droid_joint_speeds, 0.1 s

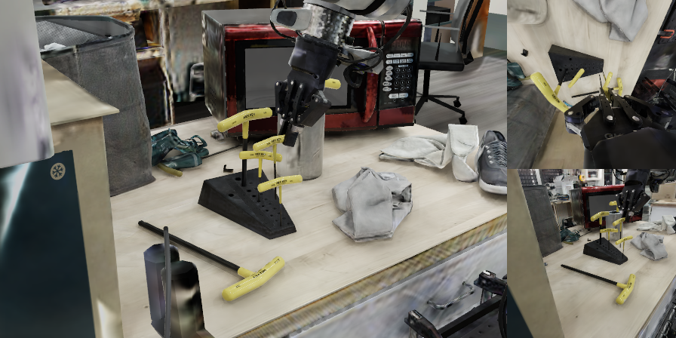R joints 15 -13 -4 -140 25 130 -90, 457 155 176, 4 35 -94, -99 10 0, 13. Camera -276 772 533, 74 -55 -40, -60 -80 0

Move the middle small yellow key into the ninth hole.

[0.01, 0.07, -0.03, -0.08, 0.17, 0.15, -0.19, 1.00]
